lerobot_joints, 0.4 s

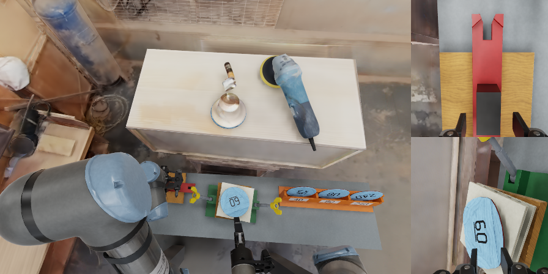R joints 22 -117 -155 -21 38 -156, 241 -9 866, 81 7 -58, -57 -11 -81, 29. L joints -72 -126 -142 -1 90 -253, 385 310 755, 0 0 -100, -100 0 0, 55. Camera 252 84 1770, 35 5 -94, 6 -100 -3
{"right_j1.pos": 21.8, "right_j2.pos": -116.7, "right_j3.pos": -154.7, "right_j4.pos": -21.2, "right_j5.pos": 38.5, "right_j6.pos": -156.1, "right_grip.pos": 34, "left_j1.pos": -72.5, "left_j2.pos": -126.3, "left_j3.pos": -142.3, "left_j4.pos": -1.3, "left_j5.pos": 89.9, "left_j6.pos": -252.7, "left_grip.pos": 62}

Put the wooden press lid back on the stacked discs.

{"right_j1.pos": 22.7, "right_j2.pos": -112.2, "right_j3.pos": -150.5, "right_j4.pos": -36.5, "right_j5.pos": 39.1, "right_j6.pos": -147.0, "right_grip.pos": 34, "left_j1.pos": -72.5, "left_j2.pos": -126.3, "left_j3.pos": -142.3, "left_j4.pos": -1.3, "left_j5.pos": 89.9, "left_j6.pos": -252.7, "left_grip.pos": 63}
